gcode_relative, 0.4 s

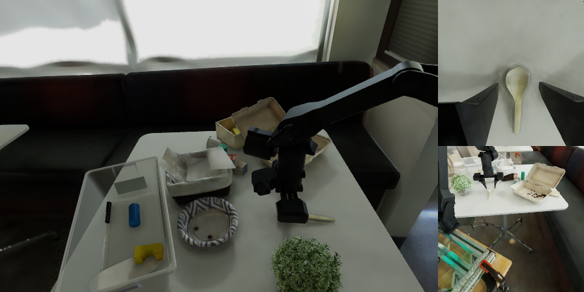R 369 66 35, 1 0 -100, 54 -84 0, 53. Camera 202 478 523, 56 -61 -56, -77 -63 -7

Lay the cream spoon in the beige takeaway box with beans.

G91 G1 X-0.2 Y0.8 Z-13.3 A-0.1 B0.2 C0.4 S53.3
